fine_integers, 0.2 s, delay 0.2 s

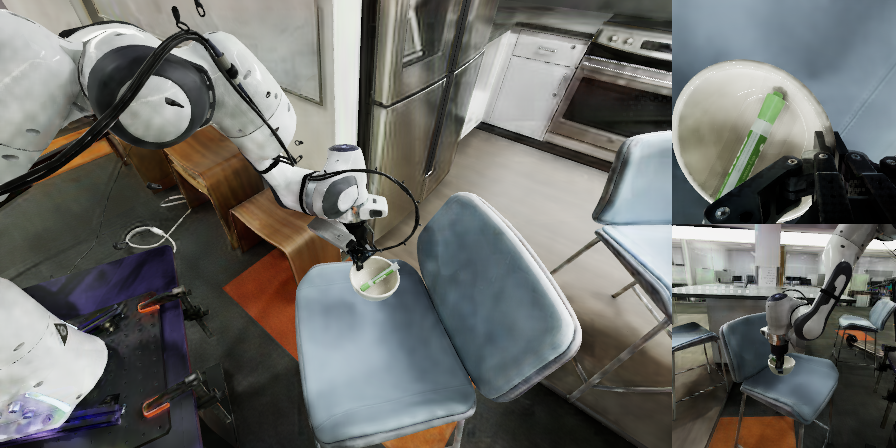R 637 66 129, 1 -22 -97, -27 94 -22, 7. Camera 349 -415 849, 30 64 -71, 90 -44 -2
63746,6593,12932,4180,-30777,3521,683

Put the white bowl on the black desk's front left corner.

63918,6742,12631,4197,-30788,3504,32
